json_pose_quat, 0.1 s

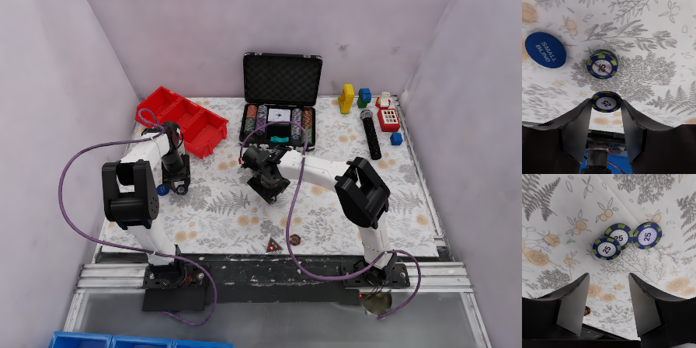R 259 -4 49, 21 9 -97, 72 -69 9, 49. L 290 321 60, 5 6 -100, 17 -98 -5, 38. Camera -184 24 935, 51 2 -86, 0 -100 -2
{"right": {"position": [0.259, -0.004, 0.049], "rotation": [0.001, -0.911, -0.396, -0.115], "gripper": 0.049}, "left": {"position": [0.290, 0.321, 0.060], "rotation": [0.026, -0.996, -0.085, -0.025], "gripper": 0.038}}

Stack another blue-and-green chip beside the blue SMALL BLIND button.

{"right": {"position": [0.266, 0.005, 0.053], "rotation": [-0.010, -0.902, -0.412, -0.130], "gripper": 0.050}, "left": {"position": [0.302, 0.332, 0.060], "rotation": [0.006, -0.999, -0.042, -0.031], "gripper": 0.027}}
